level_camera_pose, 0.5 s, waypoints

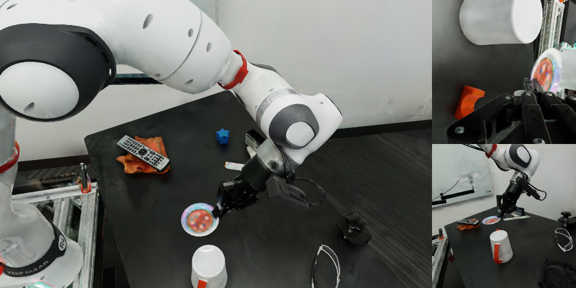R 6 633 360, -66 68 -31, -65 -73 -21, 5. Camera 784, 0 74 67, 100 0 0
R502658340434568469435427479005

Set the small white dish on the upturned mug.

R506661323443569455444428460000
